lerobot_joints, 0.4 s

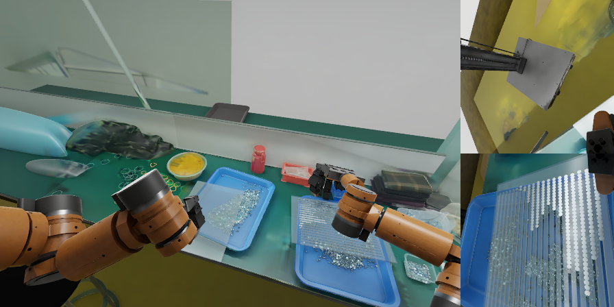R joints 130 -84 58 56 -32 -62 -94, 749 -377 861, -22 39 -89, -49 75 45, 43, tips -95 -76 147, -99 -120 153, -69 -130 152, -37 -91 42, -19 -109 34. L joints -131 -99 -47 93 36 -124 110, 489 149 924, -33 -37 -87, 27 84 -47, 46, tips -95 75 148, -101 122 151, -76 139 150, -37 91 42, -18 109 35. Torso joints 583. Base. Camera 93 2 1553, 81 0 -59, 0 -100 0
{"right_j1.pos": 130.1, "right_j2.pos": -83.6, "right_j3.pos": 57.8, "right_j4.pos": 55.7, "right_j5.pos": -32.0, "right_j6.pos": -62.4, "right_j7.pos": -94.1, "right_grip.pos": 29, "right_thumb_x.pos": -95.1, "right_thumb_y.pos": -76.3, "right_thumb_z.pos": 146.6, "right_index_x.pos": -99.5, "right_index_y.pos": -120.3, "right_index_z.pos": 153.1, "right_middle_x.pos": -68.7, "right_middle_y.pos": -129.8, "right_middle_z.pos": 152.4, "right_ring_x.pos": -37.4, "right_ring_y.pos": -90.5, "right_ring_z.pos": 42.3, "right_little_x.pos": -19.0, "right_little_y.pos": -108.9, "right_little_z.pos": 34.2, "left_j1.pos": -130.7, "left_j2.pos": -99.4, "left_j3.pos": -47.1, "left_j4.pos": 92.8, "left_j5.pos": 36.2, "left_j6.pos": -123.6, "left_j7.pos": 109.8, "left_grip.pos": 31, "left_thumb_x.pos": -95.4, "left_thumb_y.pos": 74.6, "left_thumb_z.pos": 148.5, "left_index_x.pos": -100.8, "left_index_y.pos": 122.0, "left_index_z.pos": 151.2, "left_middle_x.pos": -76.0, "left_middle_y.pos": 138.8, "left_middle_z.pos": 149.5, "left_ring_x.pos": -37.5, "left_ring_y.pos": 90.9, "left_ring_z.pos": 41.7, "left_little_x.pos": -18.5, "left_little_y.pos": 109.1, "left_little_z.pos": 34.8, "t1.pos": 583.1, "forward.pos": 0.0, "left.pos": 0.0, "turn_left.pos": 0.0}

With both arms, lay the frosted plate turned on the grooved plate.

{"right_j1.pos": 132.4, "right_j2.pos": -83.2, "right_j3.pos": 57.9, "right_j4.pos": 56.4, "right_j5.pos": -29.8, "right_j6.pos": -63.7, "right_j7.pos": -97.8, "right_grip.pos": 36, "right_thumb_x.pos": -95.0, "right_thumb_y.pos": -74.6, "right_thumb_z.pos": 148.3, "right_index_x.pos": -106.2, "right_index_y.pos": -128.6, "right_index_z.pos": 154.0, "right_middle_x.pos": -80.8, "right_middle_y.pos": -145.4, "right_middle_z.pos": 152.9, "right_ring_x.pos": -37.6, "right_ring_y.pos": -90.7, "right_ring_z.pos": 41.8, "right_little_x.pos": -19.3, "right_little_y.pos": -109.1, "right_little_z.pos": 33.7, "left_j1.pos": -130.7, "left_j2.pos": -99.4, "left_j3.pos": -47.1, "left_j4.pos": 92.8, "left_j5.pos": 36.2, "left_j6.pos": -123.6, "left_j7.pos": 109.8, "left_grip.pos": 30, "left_thumb_x.pos": -95.4, "left_thumb_y.pos": 74.0, "left_thumb_z.pos": 149.1, "left_index_x.pos": -100.5, "left_index_y.pos": 121.4, "left_index_z.pos": 150.8, "left_middle_x.pos": -75.5, "left_middle_y.pos": 138.2, "left_middle_z.pos": 149.3, "left_ring_x.pos": -37.4, "left_ring_y.pos": 90.8, "left_ring_z.pos": 41.8, "left_little_x.pos": -18.8, "left_little_y.pos": 109.3, "left_little_z.pos": 34.3, "t1.pos": 583.1, "forward.pos": -0.2, "left.pos": 0.0, "turn_left.pos": 0.0}
